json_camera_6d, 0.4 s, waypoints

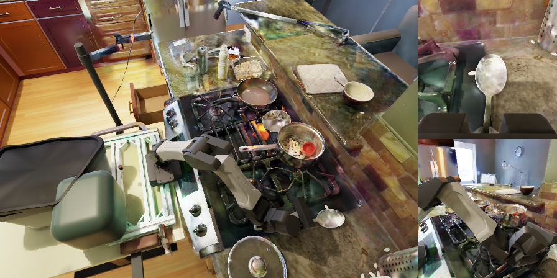R 336 305 826, 90 7 43, 20 83 -53, 8. Camera 865, 0 -58 -81
{"arm": {"position": [0.336, 0.305, 0.826], "rotation": [0.394, -0.560, -0.729, 0.195, 0.826, -0.528], "gripper": 0.008}}

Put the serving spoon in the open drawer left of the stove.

{"arm": {"position": [0.337, 0.269, 0.789], "rotation": [0.403, -0.553, -0.729, 0.201, 0.831, -0.519], "gripper": 0.000}}
